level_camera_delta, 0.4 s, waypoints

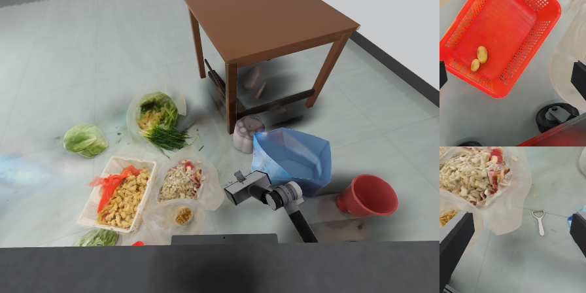R 47 768 307, -31 79 53, 87 0 50, 55. L -459 917 -151, -17 94 31, 30 -24 92, 71. Base. Camera 1363, -2 85 53, 100 3 0

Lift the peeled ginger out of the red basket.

R500525500500500500499 L500525500500501500499 B500500500
